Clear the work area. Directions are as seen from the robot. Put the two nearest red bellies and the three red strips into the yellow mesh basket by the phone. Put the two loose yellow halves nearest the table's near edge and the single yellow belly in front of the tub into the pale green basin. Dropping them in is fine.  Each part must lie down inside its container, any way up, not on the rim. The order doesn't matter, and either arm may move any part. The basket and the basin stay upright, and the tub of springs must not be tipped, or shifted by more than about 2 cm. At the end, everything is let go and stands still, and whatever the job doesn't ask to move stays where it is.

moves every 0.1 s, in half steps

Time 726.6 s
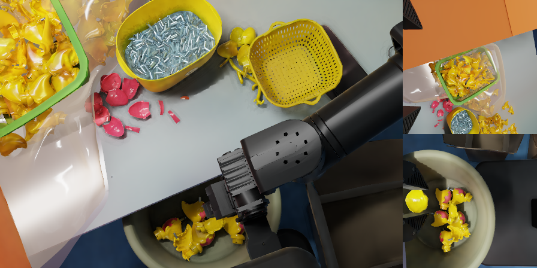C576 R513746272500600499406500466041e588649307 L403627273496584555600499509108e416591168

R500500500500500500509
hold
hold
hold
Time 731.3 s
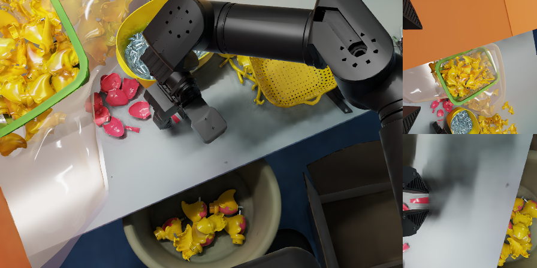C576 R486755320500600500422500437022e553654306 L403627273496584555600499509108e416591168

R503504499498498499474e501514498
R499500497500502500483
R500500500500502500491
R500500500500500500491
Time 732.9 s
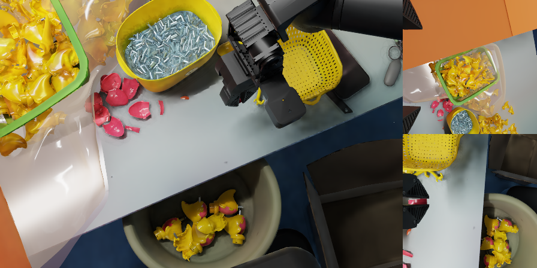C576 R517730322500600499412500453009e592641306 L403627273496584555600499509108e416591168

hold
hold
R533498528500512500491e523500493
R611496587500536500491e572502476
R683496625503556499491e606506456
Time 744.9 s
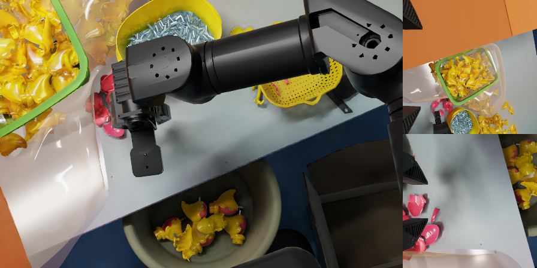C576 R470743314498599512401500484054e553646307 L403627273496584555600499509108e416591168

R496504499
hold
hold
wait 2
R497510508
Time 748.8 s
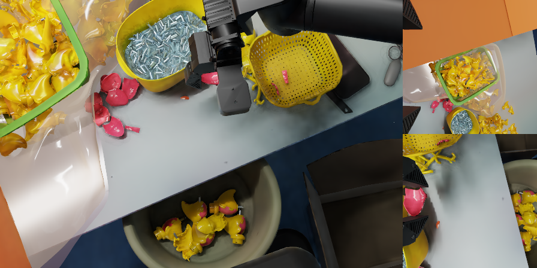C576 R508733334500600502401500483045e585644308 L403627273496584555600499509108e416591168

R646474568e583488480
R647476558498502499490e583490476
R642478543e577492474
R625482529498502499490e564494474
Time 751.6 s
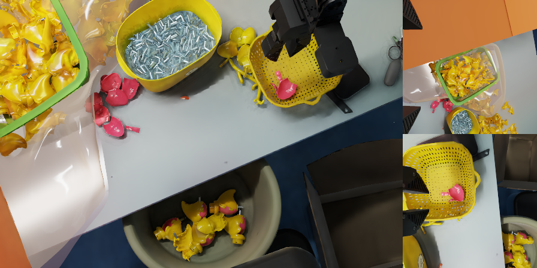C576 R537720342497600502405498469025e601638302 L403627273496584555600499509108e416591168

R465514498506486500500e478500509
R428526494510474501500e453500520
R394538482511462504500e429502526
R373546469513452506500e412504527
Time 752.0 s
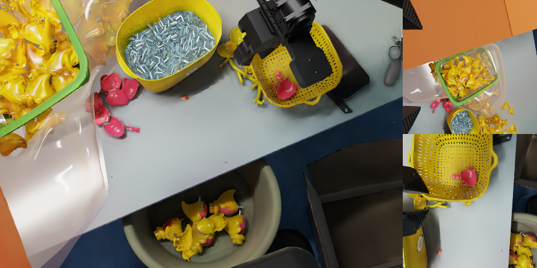C576 R521725341493599509413499451025e591639306 L403627273496584555600499509108e416591168

R358550451513442506500e400508525
R353554434511436506500e390512519
R353552417506436506500e386512511
R365548408504438506500e391514502
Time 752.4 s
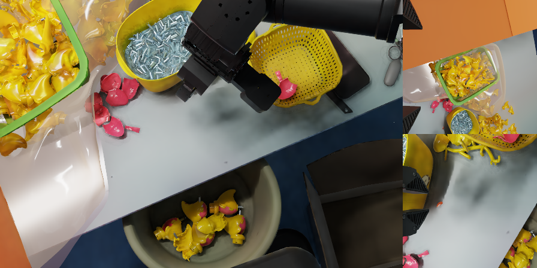C576 R491736328483598512443500418025e571640309 L403627273496584555600499509108e416591168

R384542407504442506500e402514496
R406536410501450504500e419512491
R431526423499460502500e436510490
R462516451500476500500e460508493
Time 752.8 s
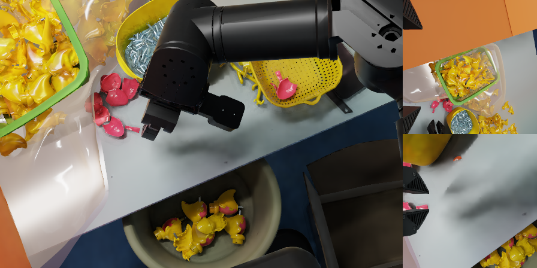C576 R474742313477597507472500404025e556642308 L403627273496584555600499509108e416591168

R486506480500492500500e486504497
R496502494
R499502497
R499502496
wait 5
R491508501
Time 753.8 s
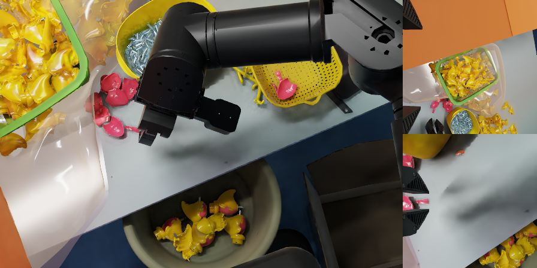C576 R473742311477597506474500404025e553643307 L403627273496584555600499509108e416591168

R483516505499500496500
R481522506498500493500
R482524509500500494500
R484524509499500496500
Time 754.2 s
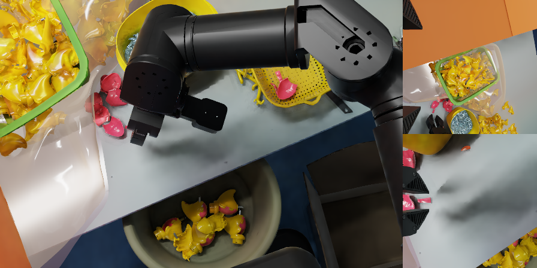C576 R468746312480598505474500403025e546644305 L403627273496584555600499509108e416591168

R483524507498500495500
R484524509500500494500
R487520508500500494500e465524484
R494524504e481528489
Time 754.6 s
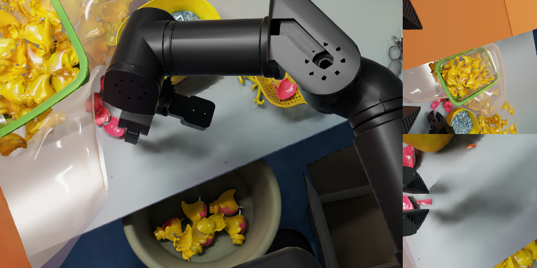C576 R465750313484599505475500403025e539648302 L403627273496584555600499509108e416591168

R492528499
R496526501
R497518503
R501512503
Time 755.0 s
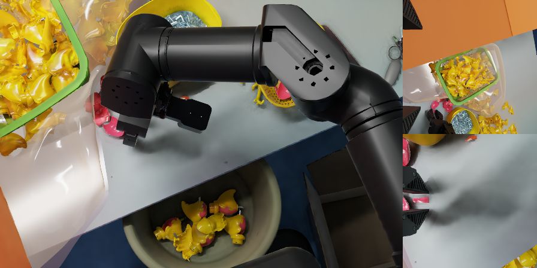C576 R464754313484599504474499403025e537651301 L403627273496584555600499509108e416591168

R501506503500500500475
R501502504502500501475
R501502504502502501484e504510501
R501502503500502500492
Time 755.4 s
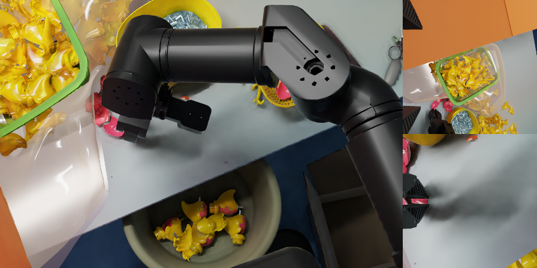C576 R464755313483598505474500403009e537651301 L403627273496584555600499509108e416591168

R503502499498500499492
R504502501501500498492
R508476501
R511452500
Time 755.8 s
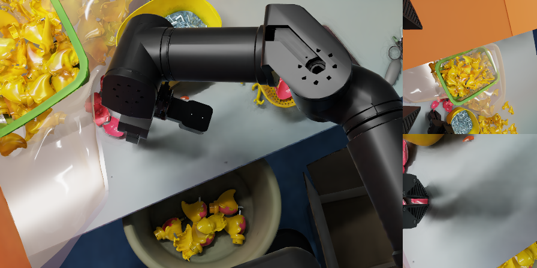C576 R466753313485599504474500403009e539651302 L403627273496584555600499509108e416591168

R542434506499508502492
R579430511498514499492
R603432515497516497492
R597428513498516499492
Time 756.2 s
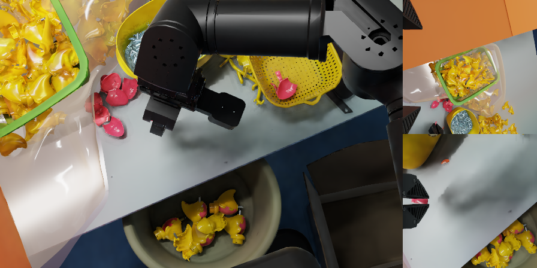C576 R482740313487599504465499407009e555644307 L403627273496584555600499509108e416591168

R597428513500516500492
R599430513500516500492
R558458510500510500492
R516484510
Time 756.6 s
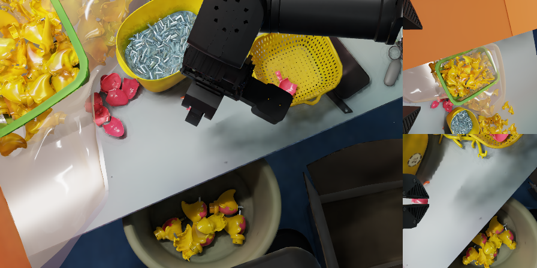C576 R497730315488599504456498410009e573638309 L403627273496584555600499509108e416591168

R497498501
R497498501
R497496501
R497496503
R497498503
R497498501
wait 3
R519500517501508498492e513500500
R572500561498528495492e547504497
R640502602495552490492e588510490
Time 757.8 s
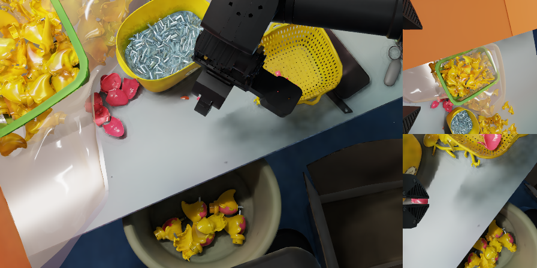C576 R506729323490599505445499417009e579639308 L403627273496584555600499509108e416591168

R696504617492566487492e615514481
R714506596488568487492e616514471
R693506567489558490492e600512467
R630506535494538494492e566510474
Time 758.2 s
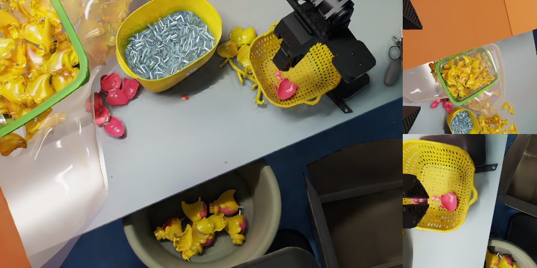C576 R544729341500600501415500447008e599641304 L403627273496584555600499509108e416591168

R556504509496516499492e529504489
R511504498
hold
hold
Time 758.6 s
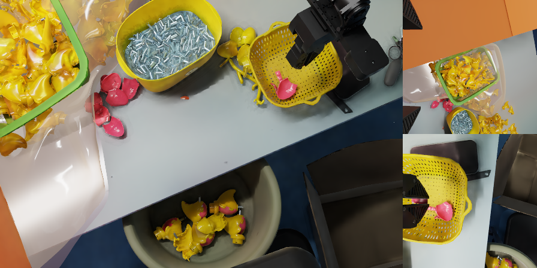C576 R548729341500600500413500450008e602641302 L403627273496584555600499509108e416591168

hold
R503502499500500500540
R503500499500500500540
R501500498500500500539
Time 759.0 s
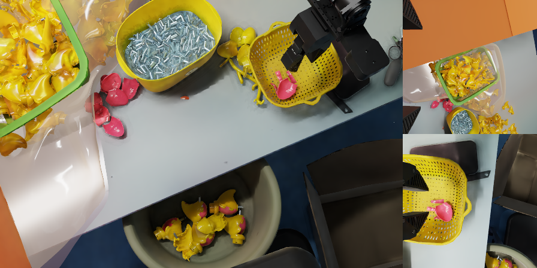C576 R548730341500600500413500450039e602641302 L403627273496584555600499509108e416591168

R500500500500500500520
R500500500500500500508
hold
hold
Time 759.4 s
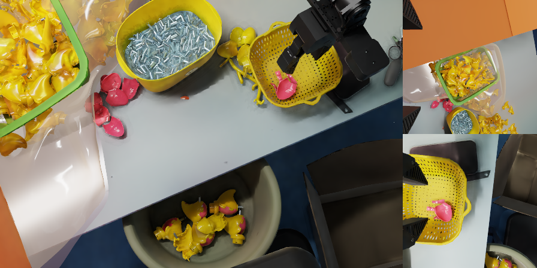C576 R548730341500600500413500450052e603641302 L403627273496584555600499509108e416591168

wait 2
R469474474509514503500
R436446446518526508500
R455460453511514506500
R488488481
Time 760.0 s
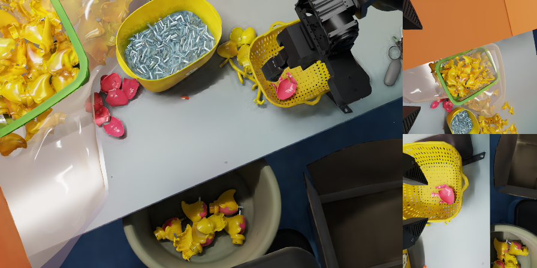C576 R540723334497600507408500460052e610639298 L403627273496584555600499509108e416591168

hold
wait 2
R493502502e497500501
R472506503e481500512
R443514506e455500525
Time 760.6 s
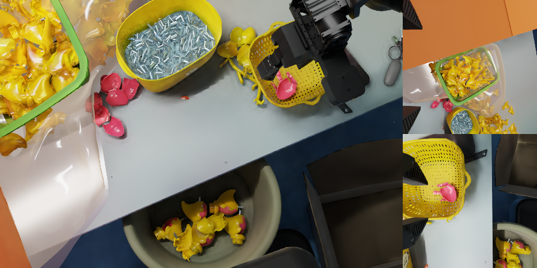C576 R539723335497600508408501461052e608639299 L403627273496584555600499509108e416591168

R415524502e431502533
R392532499498502499500e410506539
R372540489e389510538
R357546480499502497500e374514532
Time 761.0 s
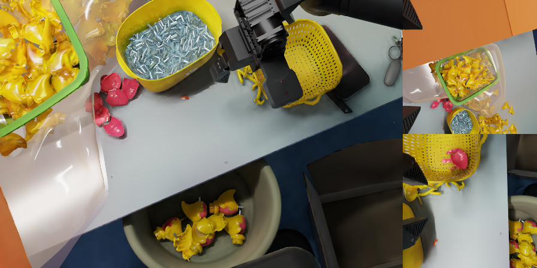C576 R514730335497600508407500463052e588640306 L403627273496584555600499509108e416591168

R349548466e363518522
R342550454501500498500e361522511
R344550444e363524497
R352548432502500501500e369524486
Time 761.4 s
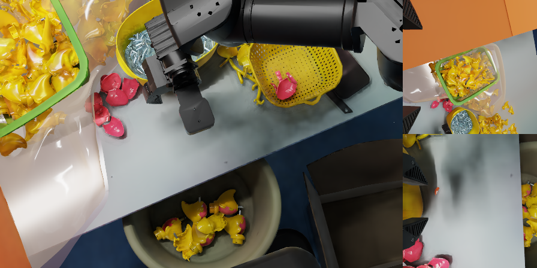C576 R482739326498600509407501464052e561644308 L403627273496584555600499509108e416591168

R364542427503500503500e383524476
R382536425e398522471
R405530433501500503500e415520470
R429522448e439516475
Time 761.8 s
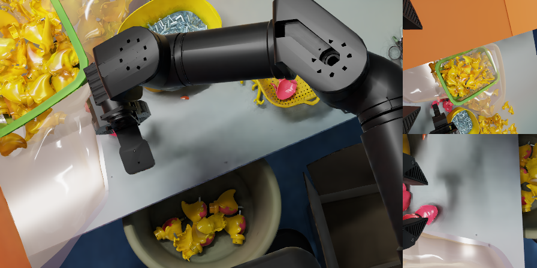C576 R459745313496599511407500464052e542648303 L403627273496584555600499509108e416591168

R459514465e464510483
R484506486e486504493
R497504497
hold
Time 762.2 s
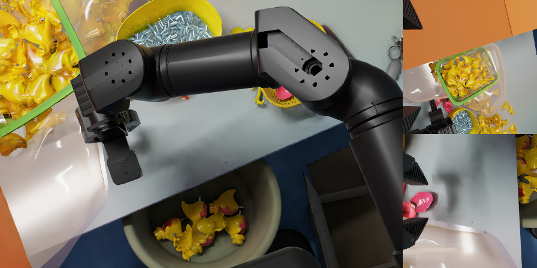C576 R456746310496599511407500464052e538649301 L403627273496584555600499509108e416591168

hold
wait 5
R498510506
R496520511
R496526511
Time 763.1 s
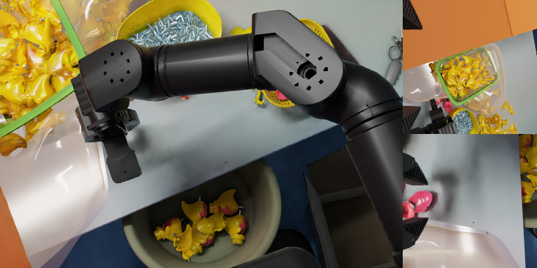C576 R455749311496599511406500465052e536651301 L403627273496584555600499509108e416591168

R497518508e499530496
R499520504e503534497
R496524499
R498528499
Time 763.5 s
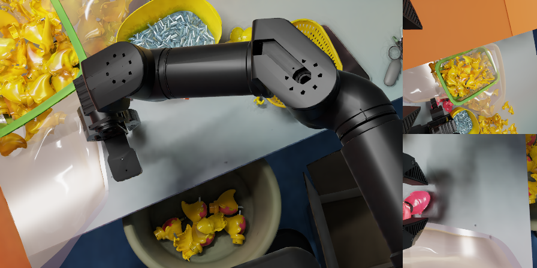C576 R455753312496599511406500465052e536656299 L403627273496584555600499509108e416591168

R496518499
R500510500
R500504500502500501460e506516500
R500502500502500501460e508516501
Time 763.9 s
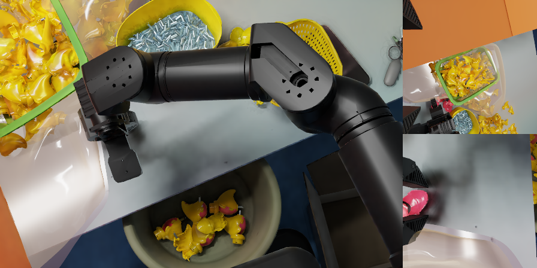C576 R455755313496599512406501465040e535658299 L403627273496584555600499509108e416591168

R498500495497500501460
R499500497498498499463
R501500498500498500463
R501500498500500500463
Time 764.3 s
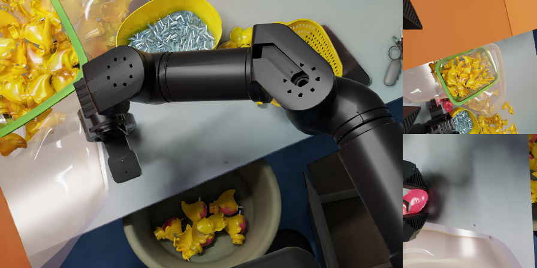C576 R454755312496599511407500464037e536658299 L403627273496584555600499509108e416591168

R503476499
R503452497
R539432503496500501490
R578428506492502499490
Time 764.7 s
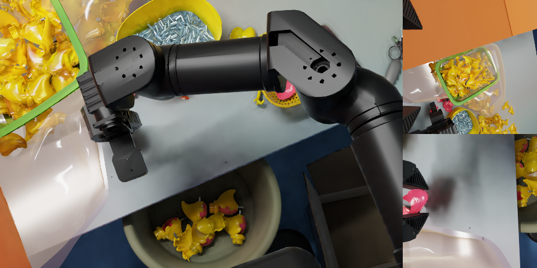C576 R461747311497600508407500464037e543655303 L403627273496584555600499509108e416591168

R600430516491504497490
R598430511488502498490e602474529
R556456509494500500490e561490515
R514482507
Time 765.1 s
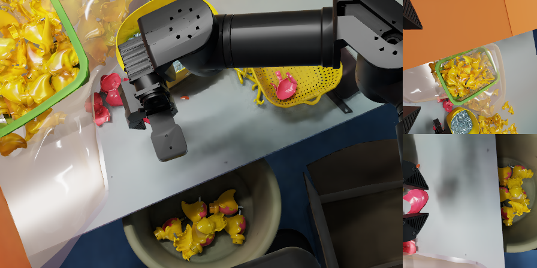C576 R476737313499600502406500467037e559650308 L403627273496584555600499509108e416591168

R497494497
hold
hold
hold
hold
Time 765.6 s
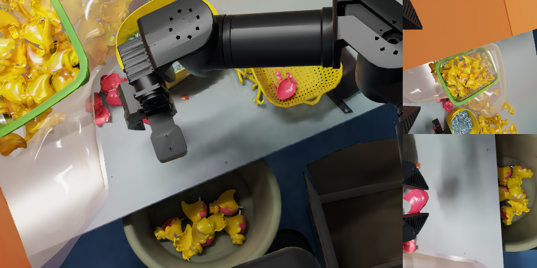C576 R476736313499600502406500466037e559650308 L403627273496584555600499509108e416591168

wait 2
R509500510e504498501
R535496533e524492504
R570492567503500499490e551486507
R607486594e574480507
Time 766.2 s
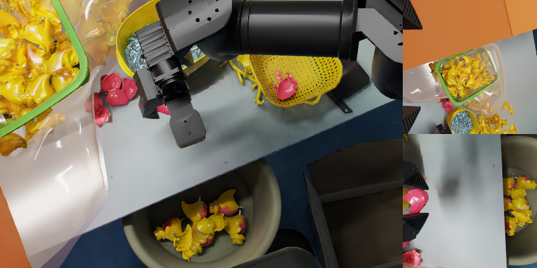C576 R486735321499600502407500464037e566648309 L403627273496584555600499509108e416591168

R634480602e592476502
R658476599503504499490e603474496
R672474585e608474487
R674474565499504497490e604478481
